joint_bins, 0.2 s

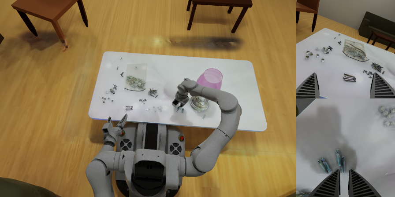R joints 43 -38 -138 -98 8 0 55, 531 -212 30, 10 -7 -99, 62 79 1, 19. L joints 142 -17 -8 -167 -17 31 -12, 350 244 133, 92 -4 -39, 10 -94 33, 119. Camera -126 8 1333, 47 3 -88, 7 -100 1

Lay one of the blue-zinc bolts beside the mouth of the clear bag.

127 128 128 129 128 128 128 41 128 128 128 128 128 128 128 252
